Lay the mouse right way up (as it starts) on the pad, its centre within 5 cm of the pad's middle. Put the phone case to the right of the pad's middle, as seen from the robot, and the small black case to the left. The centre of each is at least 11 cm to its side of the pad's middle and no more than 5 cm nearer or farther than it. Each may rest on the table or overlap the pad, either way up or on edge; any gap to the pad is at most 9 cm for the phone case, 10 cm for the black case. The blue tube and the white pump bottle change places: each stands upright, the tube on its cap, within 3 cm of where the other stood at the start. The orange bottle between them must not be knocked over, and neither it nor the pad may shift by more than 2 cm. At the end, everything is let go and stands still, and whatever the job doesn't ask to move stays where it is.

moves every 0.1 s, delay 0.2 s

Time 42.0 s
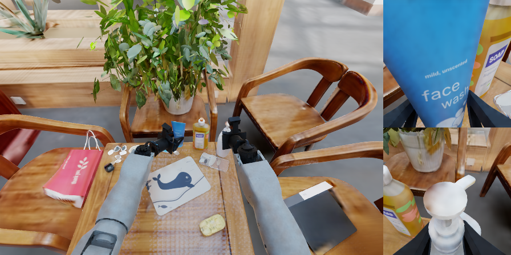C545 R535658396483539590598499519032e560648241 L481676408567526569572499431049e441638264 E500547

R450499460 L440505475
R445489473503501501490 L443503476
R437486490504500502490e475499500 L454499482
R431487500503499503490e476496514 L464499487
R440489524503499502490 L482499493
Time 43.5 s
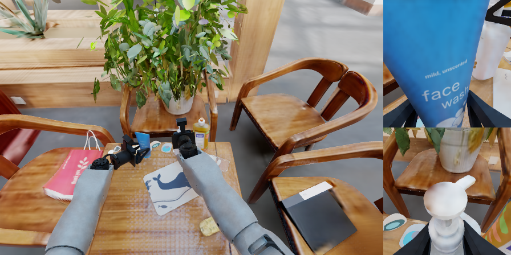C545 R485669408481541589598501521032e542638261 L443678393566527570573499431049e421640250 E500547

R497502500e505500504
R498502500e505501504
R499502501
R500503500
R499502500
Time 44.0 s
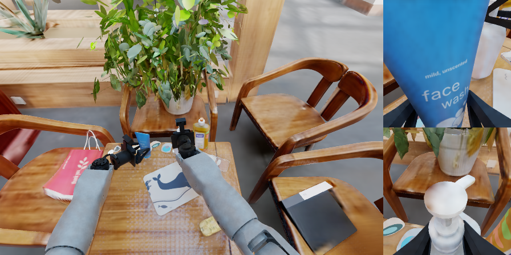C545 R484669409482539590598500520032e543637263 L443678393566527570573499431049e421640250 E500547

R500503500
R500503500
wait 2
R500501500500500500524
R500501499500500500524
R500501499500500500518
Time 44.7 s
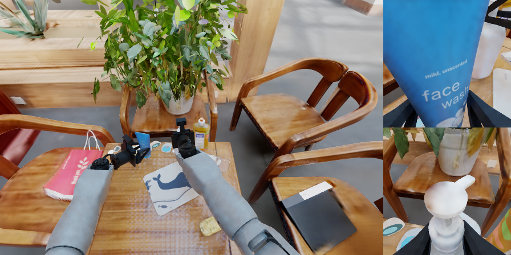C545 R484669409481539590598500520034e543637263 L444678393566527570573499431049e421640250 E500547

Re506502502
R503498487e514509492
R508492476
R513490466499498499500
R517499458496496498500
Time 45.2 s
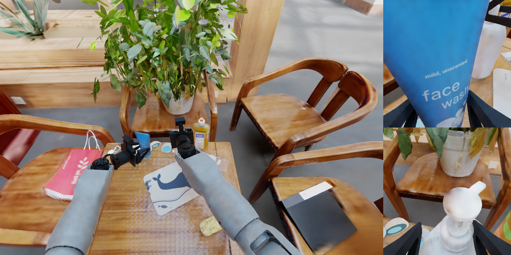C545 R483666407480538590598500521054e546638262 L444678393566527570573499431049e421640250 E500547

R527511466493489495510
R535519477491483492510e561506497
R546524489490482489511e569496512
R552522497490481488506e570488521
R549521498489478488508e568481527
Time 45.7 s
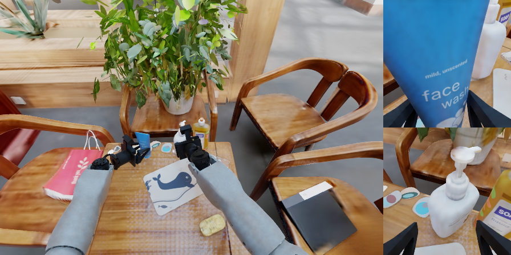C545 R490668391467548581592498538064e564644254 L444678393566527570573499431049e421640250 E500547

R549521498489477487506e565475530
R550523498488477487509e561470532
R554524500488478487507e555466533
R555522503490480487509e547464533
R553518506492482487506
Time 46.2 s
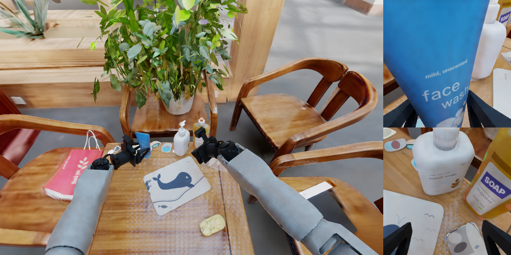C545 R507677386450568554570495571077e590635265 L444678393566527570573499431049e421640250 E500547

R545515505492482489507
R541514503492482490505
R531510504494486492500
R525508505496490494500
R513504504498495497500
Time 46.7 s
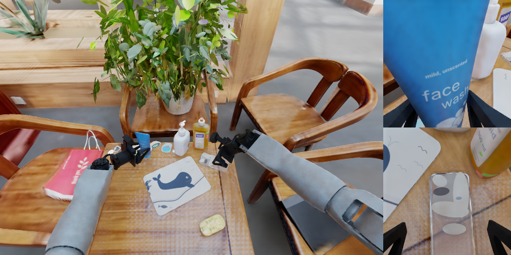C545 R529688384451584522541500591087e605619278 L444678393566527570573499431049e421640250 E500547

R505503501
R500502500
R500503499
R500504499
R500504499
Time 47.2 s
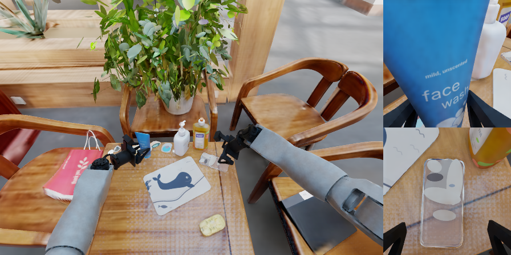C545 R533688386453587517534501594088e605615282 L444678393566527570573499431049e421640250 E500547

R499503499
R500502499
R500502499
R500502499
R500502499
R500502500
R500502500
R500502500
hold
R500502500
hold
hold
R501502500
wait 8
R496512499500502500500
R492522499500503500500
R488530498499503500500
R482532497499502501500
R484525500
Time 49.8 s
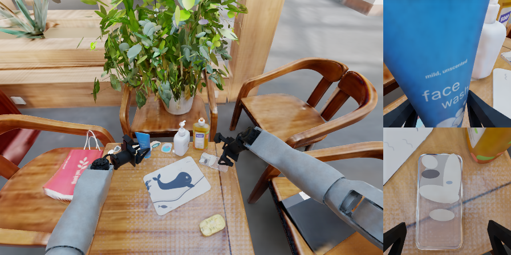C545 R533693386455587518537500593088e603617282 L444678393566527570573499431049e421640250 E500547

R488519501
R492515503
R494514504
R496508503
R496503502
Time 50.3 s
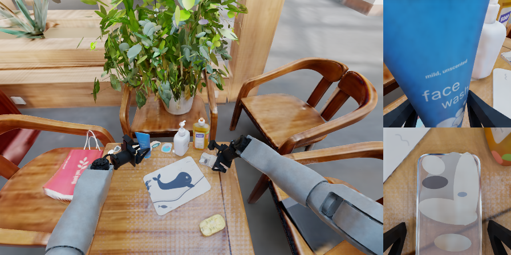C545 R528704386454587518538502592088e595620282 L444678393566527570573499431049e421640250 E500547

R497502500501499500467
R498503500500499500467
R499503501500500499480
R500502501501500499486
R500502500501500499486
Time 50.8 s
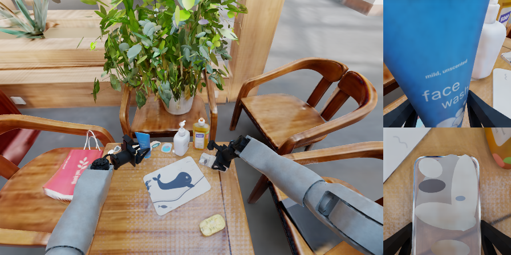C545 R527705386453586518538502592070e593620283 L444678393566527570573499431049e421640250 E500547

R501503500500500500486
R501503500
R500503499
R501503500
R501502500
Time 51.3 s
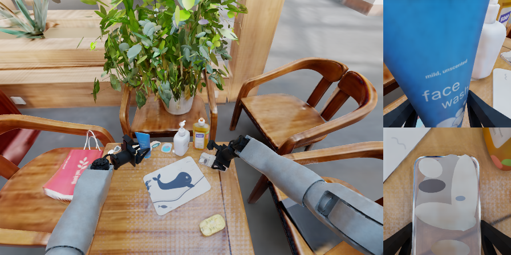C545 R527704387453586518538501593070e593620283 L444678393566527570573499431049e421640250 E500547

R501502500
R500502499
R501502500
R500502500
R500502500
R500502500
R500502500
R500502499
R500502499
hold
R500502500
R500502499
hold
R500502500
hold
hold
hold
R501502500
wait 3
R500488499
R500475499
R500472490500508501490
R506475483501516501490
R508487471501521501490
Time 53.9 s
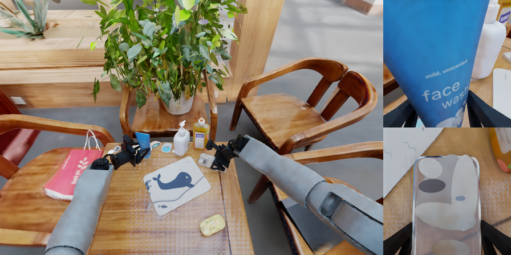C545 R525700385454587518540502592069e595621281 L444678393566527570573499431049e421640250 E500547

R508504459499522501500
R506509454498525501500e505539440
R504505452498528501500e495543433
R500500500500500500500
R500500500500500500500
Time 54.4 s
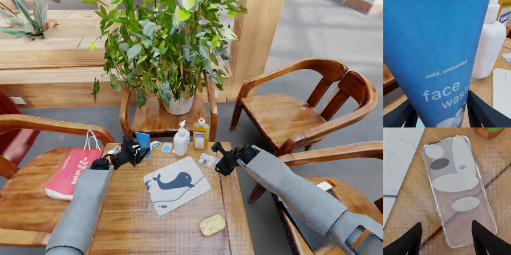C545 R531697373464587534570500571054e604630265 L444678393566527570573499431049e421640250 E500547

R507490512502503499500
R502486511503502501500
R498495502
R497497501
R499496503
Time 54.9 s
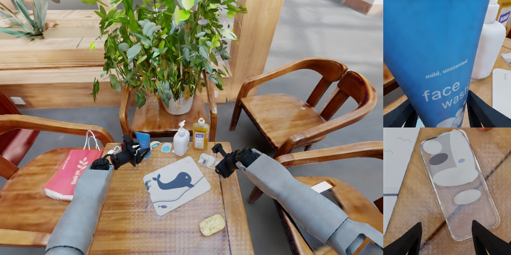C545 R531696373465587535570500571054e604632262 L444678393566527570573499431049e421640250 E500547

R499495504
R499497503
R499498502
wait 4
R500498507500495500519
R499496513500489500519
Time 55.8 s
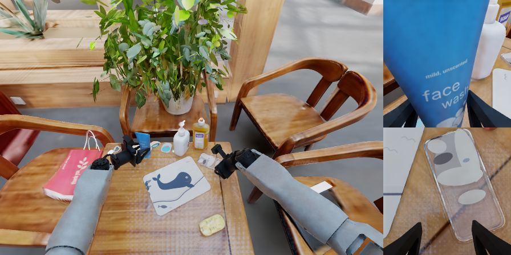C545 R530696373464587534570500571054e604630264 L444678393566527570573499431049e421640250 E500547

R503492525501484499527
R505489533502481499518
R503494534503484498510
R498503531502487498500e482482533
R491516520501494499500
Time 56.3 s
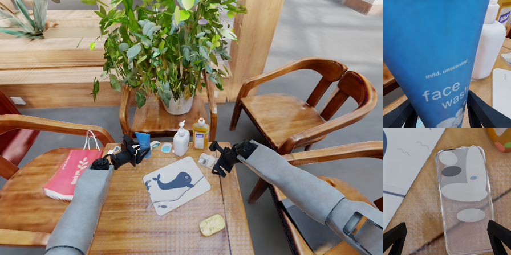C545 R529695378456587523550502587088e604624273 L444678393566527570573499431049e421640250 E500547

R482523509
R483527500
R489525498
R494514500
R498506500
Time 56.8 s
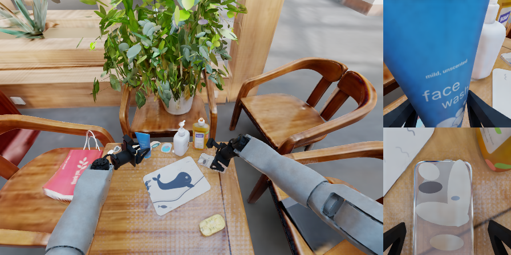C545 R525702386454587520542501591089e595620282 L444678393566527570573499431049e422640250 E500547

R500503501500500500466
R501503501500500500466
R501503500500500499480
R501504499500500499486
R500503500500500500486
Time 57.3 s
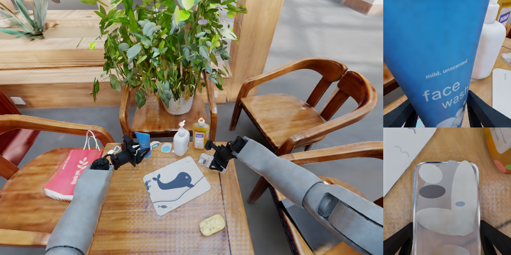C545 R524704386454587520542501591070e593621282 L444678393566527570573499431049e421640250 E500547

R500502500500500500486
R501502500
R501502500
R500502500
hold
R501502500
R501502500
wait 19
R500488500
R501476500
R502474490500509500490
R507478482501517500490
R507492468500520501490
R506511454497522501490
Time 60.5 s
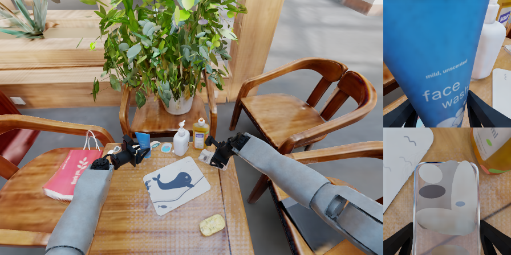C545 R525694386457587526550499586070e598622279 L444678393566527570573499431049e421640250 E500547

R506516450497525501490e500541439
R504510450498527502490e490544433
R502507451498529502490e490539436
R503509450498530502490e489535438
R501521456498523502490e491526451
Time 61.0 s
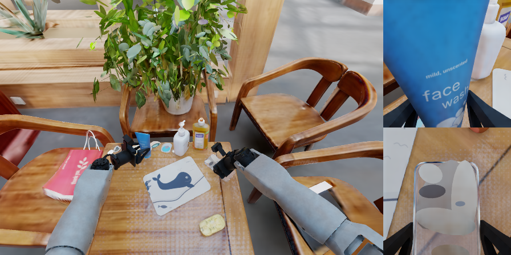C545 R530695373469587539577498564070e602634260 L444678393566527570573499431049e421640250 E500547

R500533463497516501490e492519464
R496533476497506501490
R495521491
R497505502
R499503501e504498505
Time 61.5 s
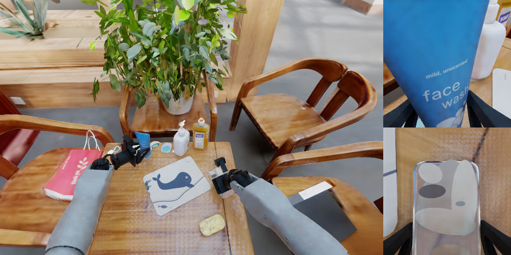C545 R531704360480587545591499542070e599642244 L444678393566527570573499431049e421640250 E500547

R499502500e504499504
R497502499
hold
hold
R500501500500500500516 L514501493500499500490
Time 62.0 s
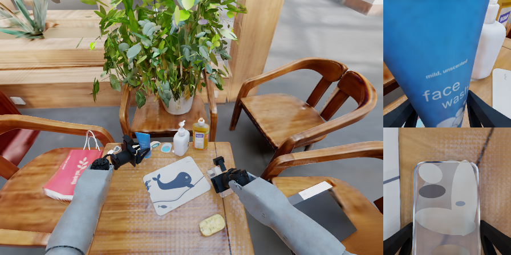C545 R530704361479587545590500543069e599641246 L444678393566527570573499431049e422640250 E500547

R500501500500500500516 L528502485500498500490
R500501501500500500512 L550503479500497499490
Re510495508 L565510474499496499490
R502488495e518493505 L574509479499496499490
R507475492 L576506486499497499490
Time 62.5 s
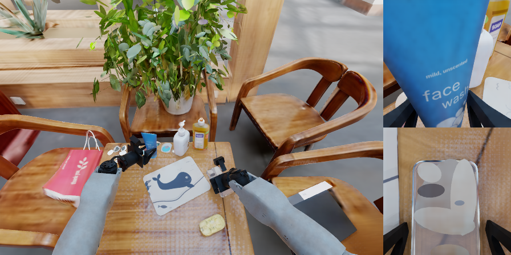C545 R530704361479587545591500542083e600640246 L455676390563526573576501435049e426644243 E500547

R511466489502493500500 L572502498499496499490
R513467484501486501500 L570497505501495499490
R520475484501480501500e563457517 L570497510501495500490
R526479492503477500500e563448525 L572499511500495499490
R526477498504474501500e558443528 L571499516500495499490
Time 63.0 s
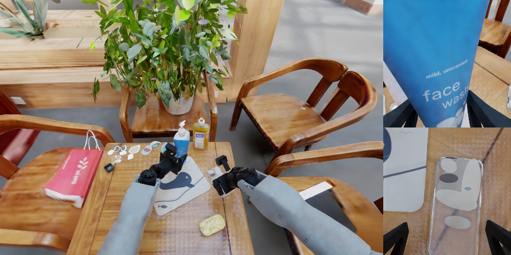C545 R531693353470586541584503554083e614633247 L491680385557527578581500441049e445649237 E500547

R527476497504471502500e552444525 L570499519500495499490
R528476498504470502500e544447521 L567499527500496500490
R529478497504469501500e536453517 L565497533500496499490
R527479496504470501500e527461513 L557497540501496499490e534479549
R524480498504473502500 L551498542501497500490e528473554
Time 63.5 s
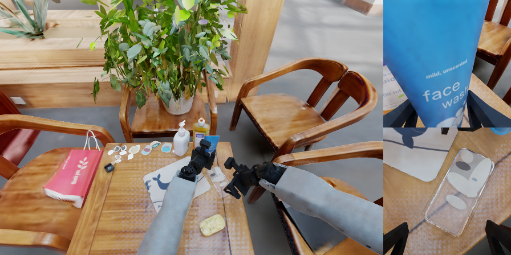C545 R538686348452584527555505584083e634614255 L524682393550528582586499449049e467647246 E500547

R521483500503476502500 L531511532
R518485498503476502500 L512523523e513480536
R516486496503476502500 L504525509
R514486495503477502500 L499523501
R511489497502481502500 L498514500
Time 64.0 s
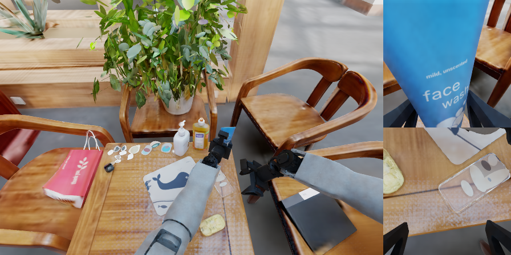C545 R549678343441581503508503600083e643599260 L542685407547526584588499452049e479637265 E500547

R510492499502486501500 L498507500
R505497501502493500500 L500503501e493501504
L499503500e493502503
R499502500 L498503500
R499502500 L494504501
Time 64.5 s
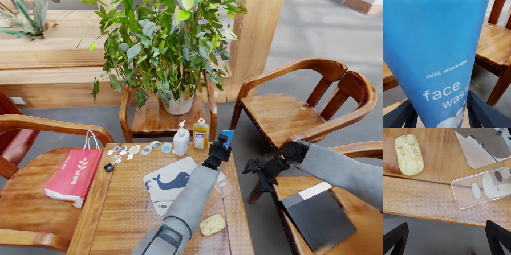C545 R553674342440579489483500599083e644595263 L543690407547527584588498452049e479635267 E500547

R498501500 L498504499
L501503499
L501503499
L500503499
L500502500
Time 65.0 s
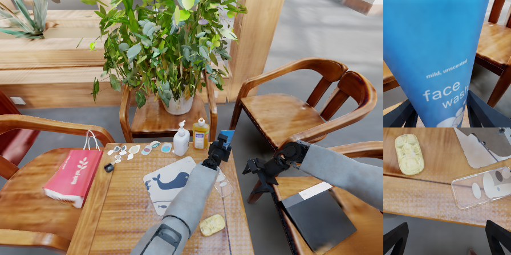C545 R553674341440579489483500599083e644595263 L542690407546527584588499452049e479635267 E500547

L500503499
L500502500
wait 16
L500501500500500500521
L500500500500500500521
L500501500500500500518
L500502500
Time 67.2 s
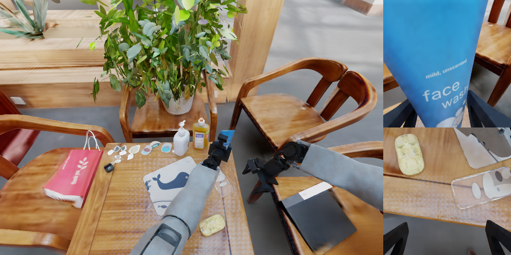C545 R553674341440579489483500599083e644595263 L542690407547527584588499452058e478636267 E500547

R489506490501498498500 L493498487
R478511480501496497500 L486493475
R463517466500493496500 L475494464e459529459
R453521459501490495500 L467506457497500502500e453527457
R447523454501489495500 L449507463495502504500
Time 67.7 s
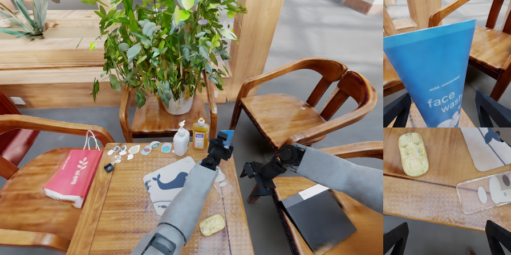C545 R549676337444582489479499598083e643596263 L540683403547525585587499451068e472640261 E500547

R447523453500490496500 L435504473494502505500
R457518464500492497500 L428504482493502507500
R467513473501494497500e483520503 L426501486493503507500
R482507487501497498500e490514500 L429502485493504507500
R493504494 L429504484493503507500
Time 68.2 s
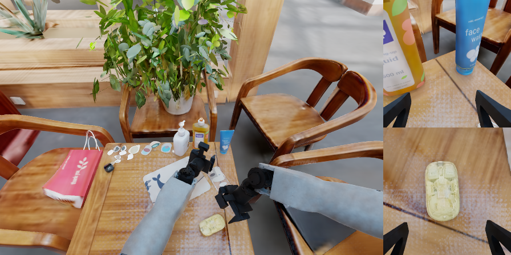C545 R526686317454587481462500593083e635603267 L515686388548538579585500448068e448647245 E500547

R501504498 L428505484492503507500
R503503500 L429507483491504507500
R502503500 L428504486492504508500
R502503500 L427502489493503508500e456486493
R501502500 L427502491492503507500e459484495
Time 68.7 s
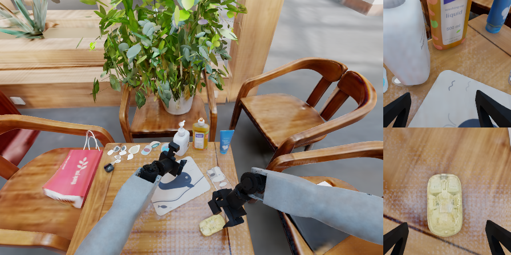C545 R522687315455587481460499592083e633607267 L481686381549554569581501441068e423643240 E500547

L428504491492503507500
L429505491492504508500
L426504494492503508500
L424501498492503508505
L426499500492503508505
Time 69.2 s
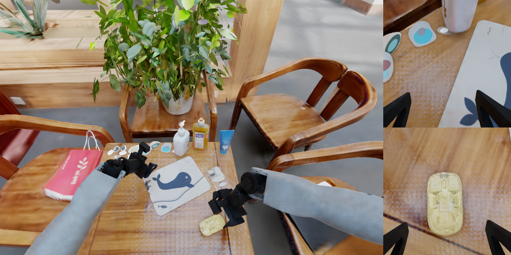C545 R523687315455587481461500592083e633607267 L448687376547568556576501435068e402634239 E500547

L426499501492503508505
L426501500492503508500
L426500501493503508500
L427498502493503507500
L440497503495502506500
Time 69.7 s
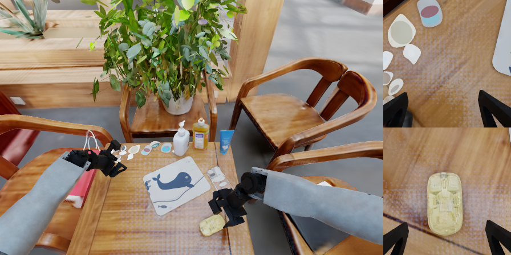C545 R523687315455587481461500592083e633607267 L413687374541581542572500430074e388621245 E500547

L453497503496501505500
L478498502498501502500
L494501501
L502503500
L502504499
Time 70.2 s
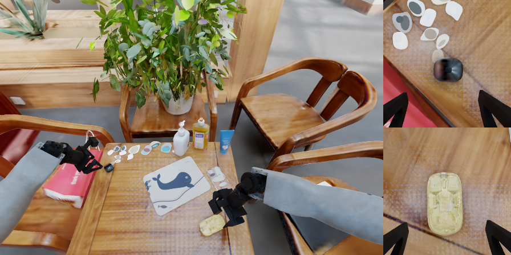C545 R523687315455587481461500592083e633607267 L389685376535587535570500429074e382612252 E500547

L503504499
L503503499
L502503499
L500503499
hold
hold
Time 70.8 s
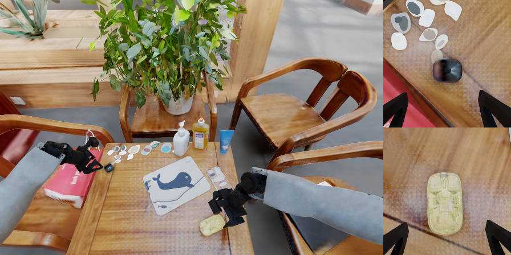C545 R523687315455587481461500592083e633607267 L390686375536587535570500428074e383613252 E500547

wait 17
R497512498 L505512502500501500500
R495523497500499500500 L508523504500502500500
R492531494 L513531506500502500500
R486533490500498501500 L515531508500502500500
R486527490 L511525509
R488521494 L507517510
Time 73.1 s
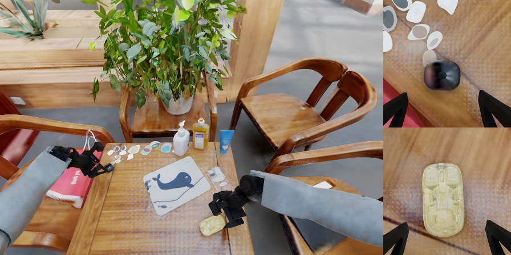C545 R523695315456588481461500592083e631609267 L393696376536587533567500426074e387616255 E500547

R491517497 L504513509
R491515498 L503512507
R493509498 L501507505
R495505498 L501503502
R497503498500499501460 L500500502500500500460
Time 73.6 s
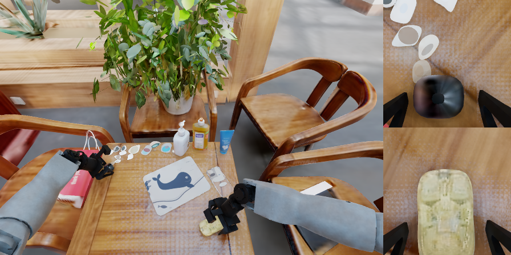C545 R519703313455587481461500592083e626613267 L396704378537587533567500426074e394618260 E500547

R497502499500499501460 L499500502500500500460
R497502498500499500475 L499500502501500500468
R497502498500499500485 L499500502501500500478
R497502499500499500485 L499500501500500500478
R498502499500500500485 L499501501500500500478
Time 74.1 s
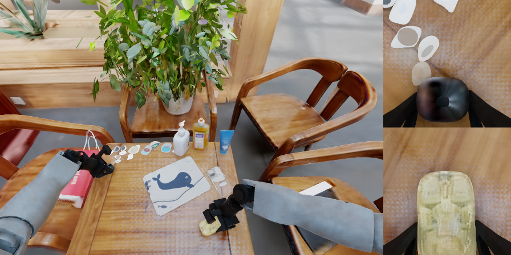C545 R519704313455587480460500592059e626614267 L396704379537587533567500426050e394619261 E500547

hold
hold
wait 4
R500489500 L500489500
R500476501 L500476500
R495466507 L510470494
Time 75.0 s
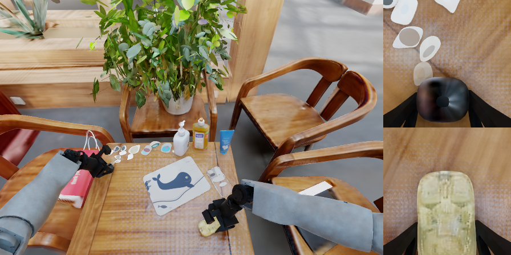C545 R518704313455587480460500592059e625614267 L396704379537587533567500426050e394618260 E500547

R493464517 L512471489
R479475537 L530485477
R467486547 L546501466
R455494551 L557510458
R451494548 L559510458
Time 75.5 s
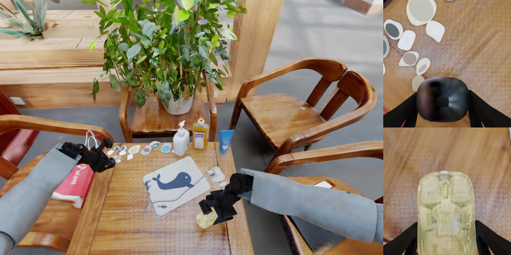C545 R514693319456588480461501592059e623611272 L405690376536586535568502426050e387617252 E500547

R467494532e464508518 L533506475
R471495533e464507516 L522510483
R483498521 L509506494
R480503530 L517509489
R479497520 L514508491
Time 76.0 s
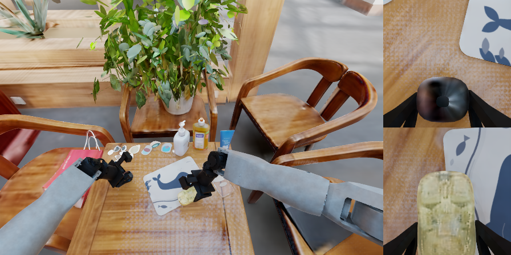C545 R497690339455587481460500592059e603614284 L425694362537587533566500425050e387622240 E500547

R472496532 L511519492
R476493524 L503516496
R473495531 L501521497
R477495522 L500514499
R483508524 L500513500
